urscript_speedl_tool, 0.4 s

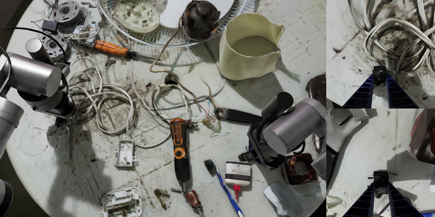R 254 964 171, 0 100 0, 40 0 -92, 26. L -291 957 281, 0 100 0, 97 0 -25, 26. Camera 979, 0 95 30, 100 0 0

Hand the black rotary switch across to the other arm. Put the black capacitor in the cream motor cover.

speedl(in_tool([-0.001, -0.001, -0.168, -0.01, 0.00, 0.00]), a=5) # right
rq_move(255) # right
speedl(in_tool([-0.004, 0.000, -0.152, 0.00, 0.00, 0.00]), a=5) # left
rq_move(255) # left
